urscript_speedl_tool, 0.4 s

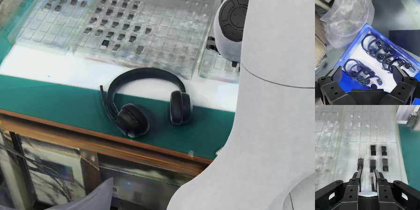R 172 806 840, 13 80 59, 97 1 -23, 20. L -461 562 319, -1 100 2, 50 2 -87, 85. Camera 874, 0 76 65, 100 0 0

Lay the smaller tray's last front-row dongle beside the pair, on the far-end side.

speedl(in_tool([-0.004, 0.028, 0.007, -0.01, 0.03, -0.01]), a=5) # right
rq_move(196) # right
speedl(in_tool([0.000, 0.000, 0.000, 0.00, 0.00, 0.00]), a=5) # left
rq_move(0) # left
